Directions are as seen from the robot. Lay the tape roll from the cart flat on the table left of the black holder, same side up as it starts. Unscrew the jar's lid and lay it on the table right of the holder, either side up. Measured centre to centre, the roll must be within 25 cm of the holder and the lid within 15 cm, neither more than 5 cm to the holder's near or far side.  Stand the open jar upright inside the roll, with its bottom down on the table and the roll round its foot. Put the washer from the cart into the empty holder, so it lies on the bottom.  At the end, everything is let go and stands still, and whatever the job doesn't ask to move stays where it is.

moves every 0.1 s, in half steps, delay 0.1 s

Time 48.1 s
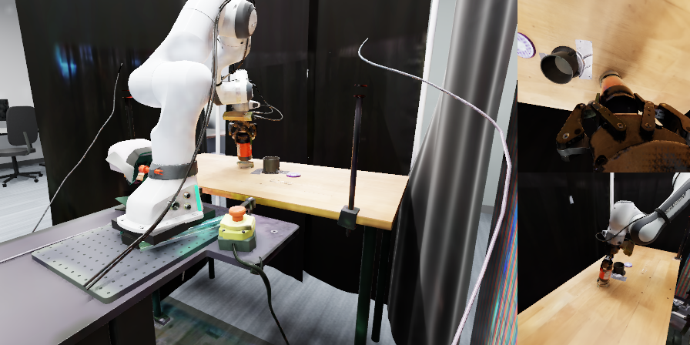C514 R483560616505597522403500525072e472442498

R497486527
R497482527
R500484526
R500484526
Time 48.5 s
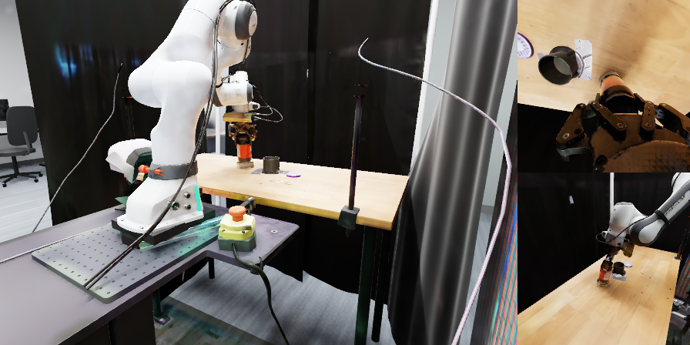C514 R482561616505597523403499525072e472443499

R501486522
R501490518
R502496512
R500502504
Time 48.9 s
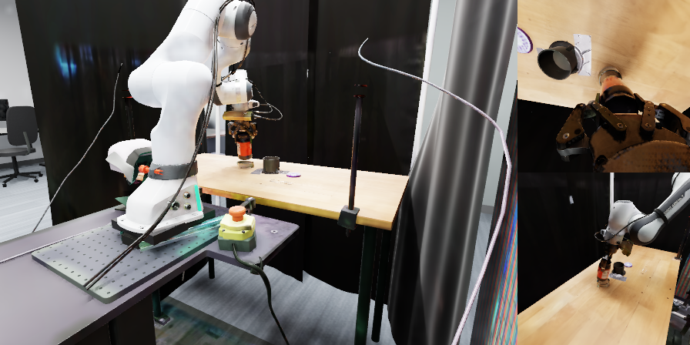C514 R482559619506597525403500525072e472443499

R500506500
R501506498
hold
hold
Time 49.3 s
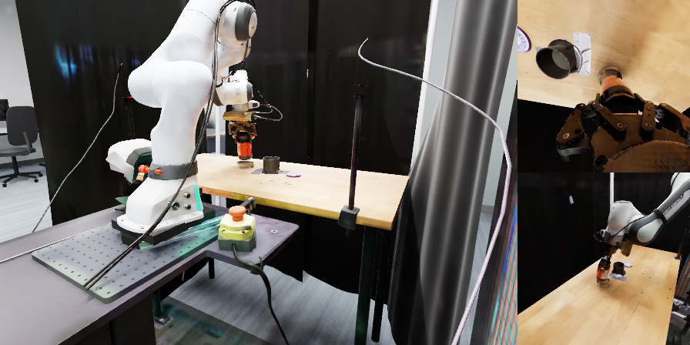C514 R482559619506597525403499525072e472443499

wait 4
R502504496
R504510495
R504512495
R505518493
R502520494
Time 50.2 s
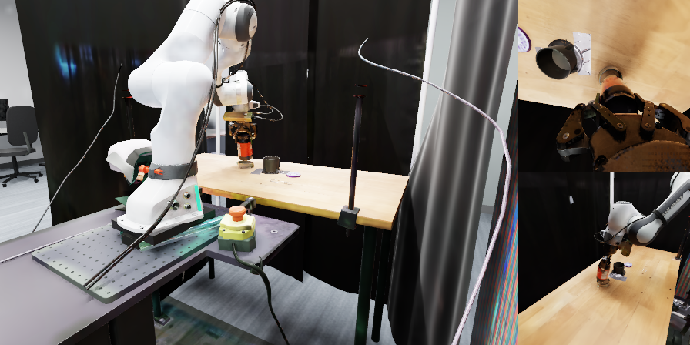C514 R483560619506597525403500525072e472444499

R500518496
R499516493
R496514489497500501490
R496512489
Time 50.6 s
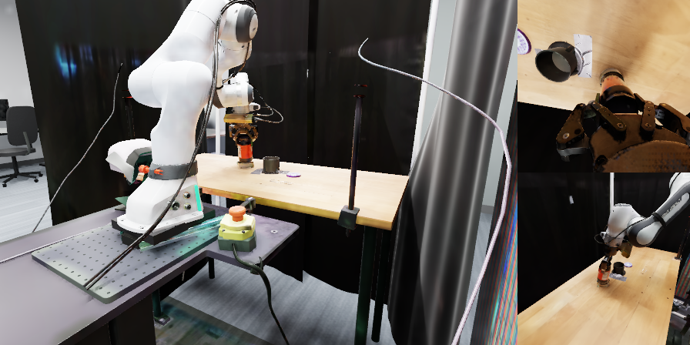C514 R483562618506597523403500525072e473445500

R496512489492500503490
R496514489485500504490
R497516497480500507490
R495516507476500509490
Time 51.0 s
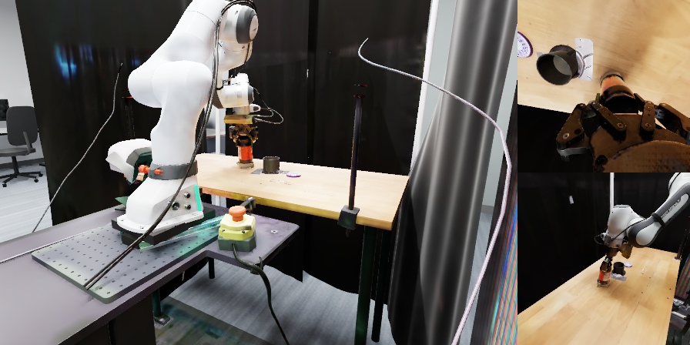C514 R484564617506598519403501525072e473446501

R490514513481498509490
R487516516480496511490
R485518515479496513490
R486516513481496514490
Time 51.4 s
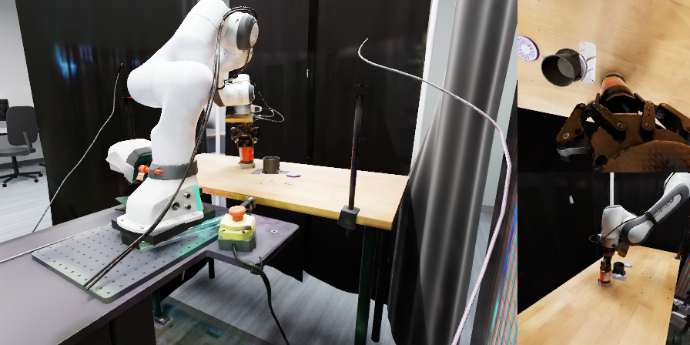C514 R485566617506599509404503527072e473450504

R485518515486496513490
R486520513487496514490
R483518508488496512490
R482518505491496511490
